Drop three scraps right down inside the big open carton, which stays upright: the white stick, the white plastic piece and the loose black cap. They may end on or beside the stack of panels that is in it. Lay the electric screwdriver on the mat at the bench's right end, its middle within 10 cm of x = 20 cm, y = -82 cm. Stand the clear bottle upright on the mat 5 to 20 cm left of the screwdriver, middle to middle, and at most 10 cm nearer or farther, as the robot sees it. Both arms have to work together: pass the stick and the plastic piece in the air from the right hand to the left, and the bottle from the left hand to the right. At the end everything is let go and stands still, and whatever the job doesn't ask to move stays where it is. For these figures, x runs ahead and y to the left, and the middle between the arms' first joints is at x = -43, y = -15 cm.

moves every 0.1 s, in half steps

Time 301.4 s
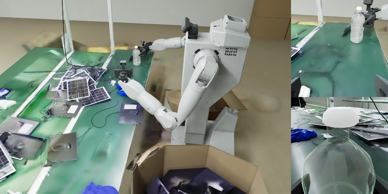C534 R478753793438504421421501562069e612729801 L460737692497514599600500503089e545780590

R500506502
R502506500
R502506500
R502506500
R502506498
R502506498
R502506500e503508497
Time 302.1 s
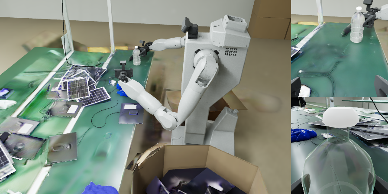C534 R478753793438505421421500562069e612729801 L460737692497514599600500503089e545780590

R500504500
hold
hold
hold
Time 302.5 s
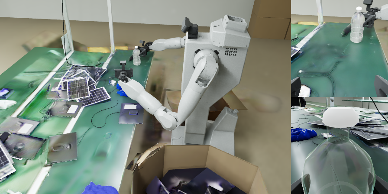C534 R478753793439505421421500562069e612730800 L460737692497514599600500503089e545780590

R500502500500502500523
R500502500500502500523
R500500498500500500520
R502504500
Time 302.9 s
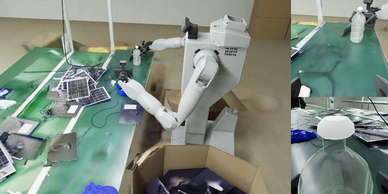C534 R477752793438504421421500562089e612729800 L460737692497514599600500503089e545780590

R502504500
R502504500
hold
R510500510
R518498522
